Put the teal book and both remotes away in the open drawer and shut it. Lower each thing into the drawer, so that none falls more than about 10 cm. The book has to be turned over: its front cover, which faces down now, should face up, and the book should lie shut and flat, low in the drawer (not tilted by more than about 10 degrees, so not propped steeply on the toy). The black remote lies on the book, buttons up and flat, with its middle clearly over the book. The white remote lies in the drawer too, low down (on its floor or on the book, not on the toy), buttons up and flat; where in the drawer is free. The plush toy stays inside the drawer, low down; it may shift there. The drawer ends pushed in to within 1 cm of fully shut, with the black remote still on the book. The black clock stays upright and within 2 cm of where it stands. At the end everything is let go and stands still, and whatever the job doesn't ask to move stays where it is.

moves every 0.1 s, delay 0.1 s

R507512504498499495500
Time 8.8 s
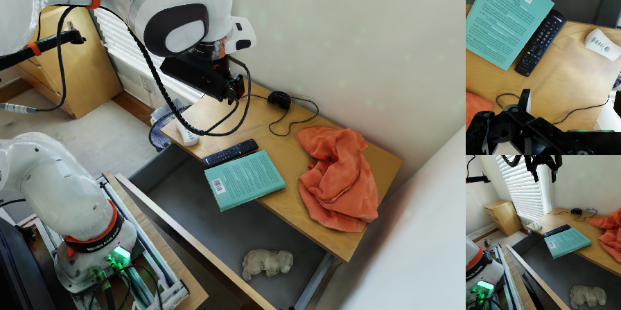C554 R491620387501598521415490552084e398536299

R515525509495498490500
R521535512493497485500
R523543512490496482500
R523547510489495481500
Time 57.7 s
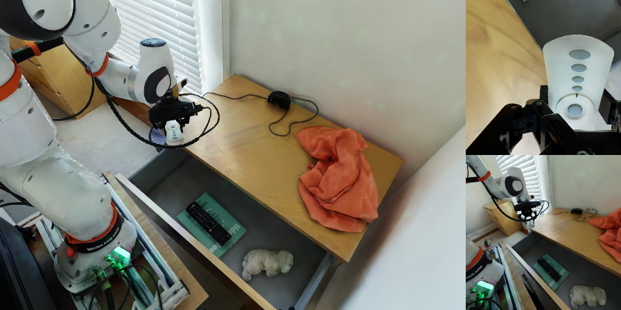C554 R446686412499600496402498478050e422535342

R471498464495518502490
R473508466495518502490
R475516468495520502490
R479516473496517502490
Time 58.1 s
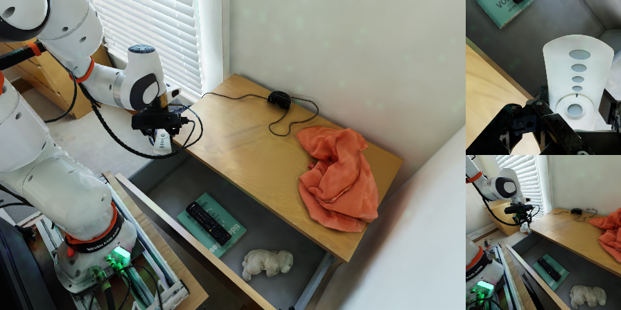C554 R439689401496600491400496497050e418534338

R483525478497518502490
R486533482499520502490
R488534486499518502490
R493541486500520501490
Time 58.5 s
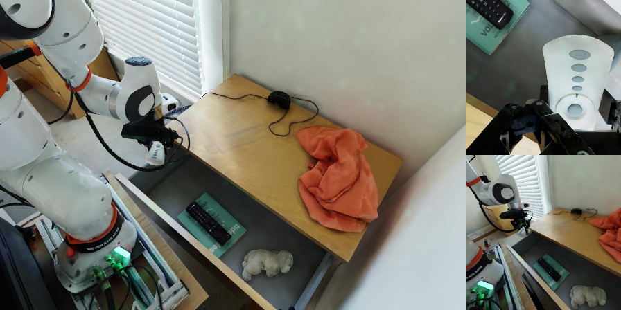C554 R435695395495599490401496515050e420535341

R499545486500522500490
R502536489500517500490
R507539489501518499490
R510542491502520498490
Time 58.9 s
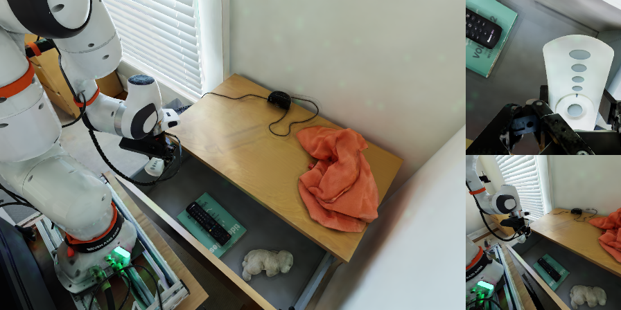C554 R435705391494599492406497533050e427539351

R513547492503521497490
R513552491503521496490
R512548492502518497490
R512551495501515497490
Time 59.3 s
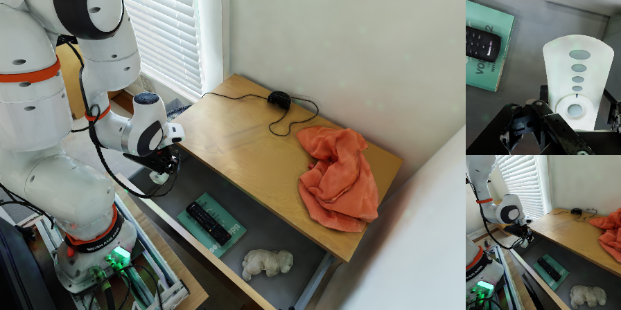C554 R439716389496600498414498552050e434548364

R512553498501512497490
R513556499501511497490
R510545499500508497490
R508548499500506498490
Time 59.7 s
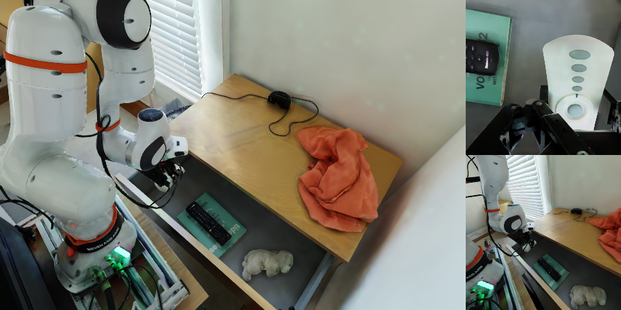C554 R442729388498600500420498560050e439560376

R507550500500505498490
R507551500500504498490
R506544499499503498490
R505541499
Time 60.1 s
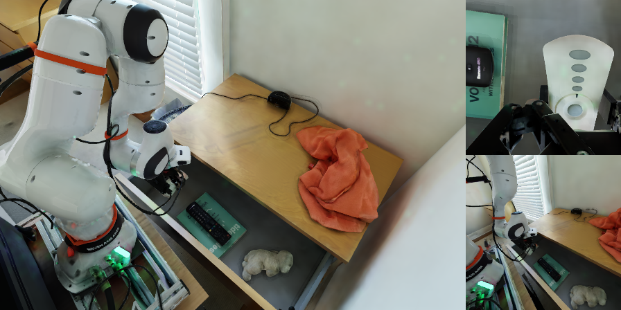C554 R443740388499600500422499563050e442573384

R504536500
R503532500
R503529500
R502525499
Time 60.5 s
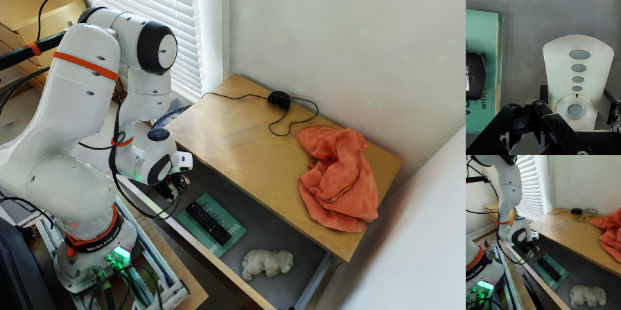C554 R443747389499600500423499564050e444581388

R502521499
R502518499
R502517499
R501516498
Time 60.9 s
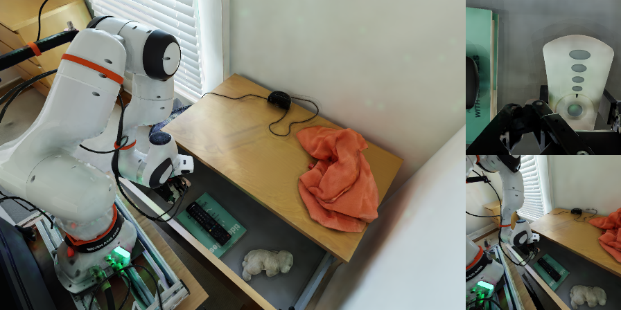C554 R444752389499600500423499564050e445587390

R501516498
R501513497
R501510497
R501507497
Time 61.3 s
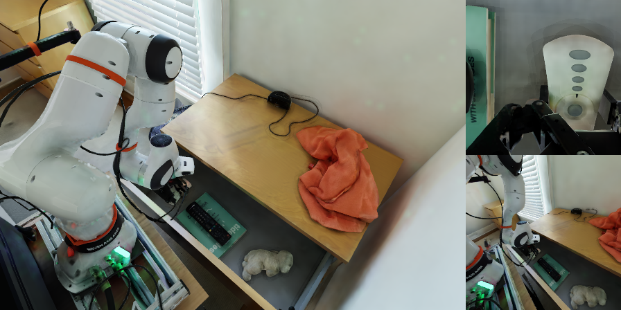C554 R444755389499600500423499564050e445590391

R501506497
R501505497
R500504498
R499503499
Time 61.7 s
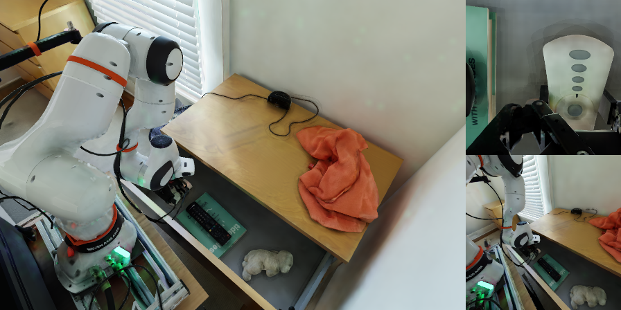C554 R444756389500600500424500565050e445591391

R499502500
hold
hold
hold
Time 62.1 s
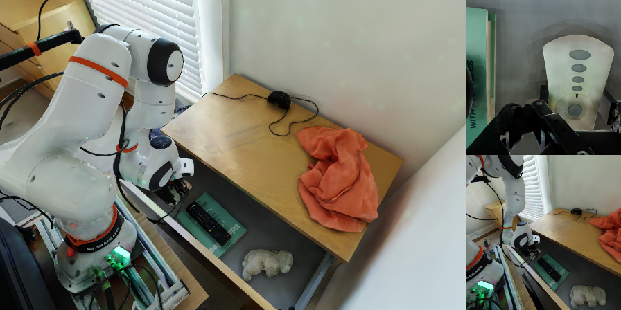C554 R444757388500600500423500564050e445592392

hold
R500485499500501501534
R500471499500501501534
R503448494499501502534
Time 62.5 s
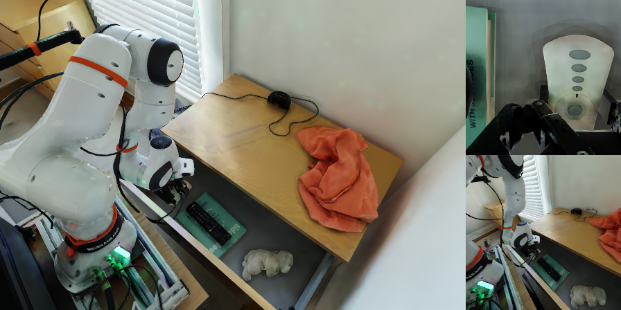C554 R444756389500600500423500564058e445589391

R505428489498501503527
R511416477496501506518
R509431476496501506510
R513429469495500508500
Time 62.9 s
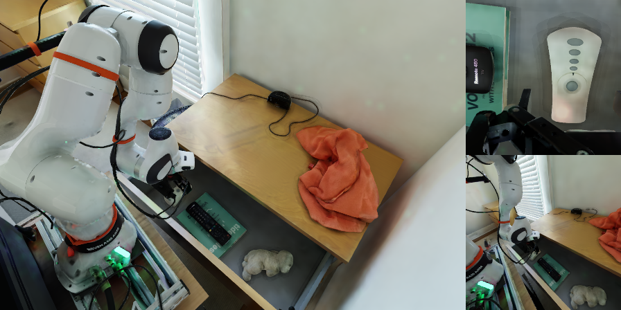C554 R447740387499600499424500565085e446575383

R519435459494500509500
R526436450493499510500
R531445448494499508500
R531454449495499506500
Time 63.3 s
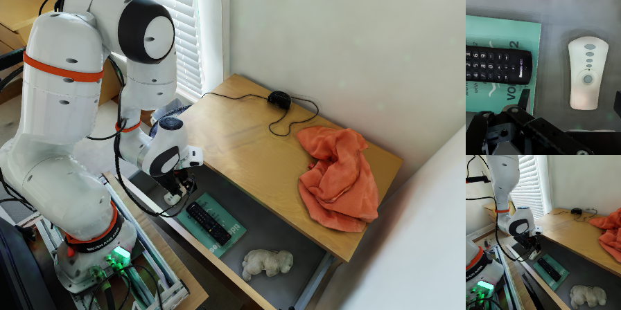C554 R455726377492600494424498565085e450558366

R528463453496499505500
R517473464497499504500
R517478464497499504500
R519481462496498503500
